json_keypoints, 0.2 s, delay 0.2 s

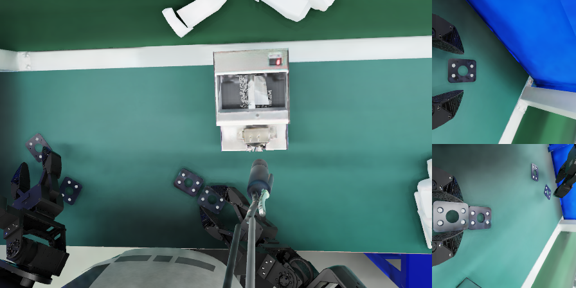R 85 -33 26, 39 68 -62, 87 -50 -1, 44. L 177 340 42, 58 40 -71, 57 -82 0, 57. Camera 316 -147 853, -14 12 -98, -2 -99 -11
{"right": {"points": [38.8, -114.6, 100.1, 57.6, -16.7, 26.0, 113.1, -48.6, 25.6]}, "left": {"points": [107.8, 292.1, 127.1, 199.2, 308.6, 42.0, 155.7, 371.6, 41.9]}}

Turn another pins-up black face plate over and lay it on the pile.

{"right": {"points": [66.1, -70.9, 99.6, 90.1, 24.3, 25.7, 135.8, -2.1, 25.5]}, "left": {"points": [111.3, 296.2, 97.9, 202.6, 313.4, 12.7, 158.5, 376.2, 12.7]}}
